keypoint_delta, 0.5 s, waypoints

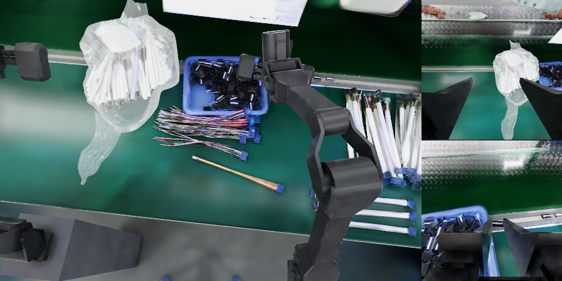R 171 684 476, 15 72 68, 98 0 -21, 18. L -369 468 365, 10 67 74, 99 -1 -12, 86. Camera 738, 0 93 36, 100 0 0

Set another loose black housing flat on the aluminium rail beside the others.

R613522497489500497481499506 L500500500504499500495499501
